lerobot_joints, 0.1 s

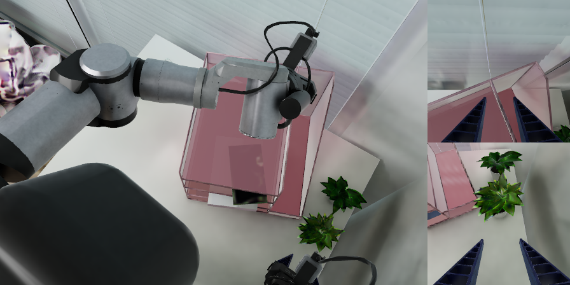R joints 25 -25 16 -127 1 42 -69, 305 -240 79, 74 6 -67, 7 -100 0, 57. L joints -81 24 -61 -69 32 74 16, 600 22 255, 70 4 -71, 10 -99 4, 44. Camera 123 -117 1068, 27 22 -94, 63 -78 0
{"right_j1.pos": 24.9, "right_j2.pos": -25.2, "right_j3.pos": 16.1, "right_j4.pos": -126.8, "right_j5.pos": 0.6, "right_j6.pos": 42.4, "right_j7.pos": -68.9, "right_grip.pos": 55, "left_j1.pos": -80.8, "left_j2.pos": 24.0, "left_j3.pos": -61.4, "left_j4.pos": -69.3, "left_j5.pos": 32.4, "left_j6.pos": 73.9, "left_j7.pos": 15.6, "left_grip.pos": 43}

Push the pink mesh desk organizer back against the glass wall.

{"right_j1.pos": 24.9, "right_j2.pos": -25.2, "right_j3.pos": 16.1, "right_j4.pos": -126.8, "right_j5.pos": 0.6, "right_j6.pos": 42.4, "right_j7.pos": -68.9, "right_grip.pos": 56, "left_j1.pos": -81.0, "left_j2.pos": 24.1, "left_j3.pos": -61.2, "left_j4.pos": -70.2, "left_j5.pos": 32.7, "left_j6.pos": 75.1, "left_j7.pos": 15.3, "left_grip.pos": 43}
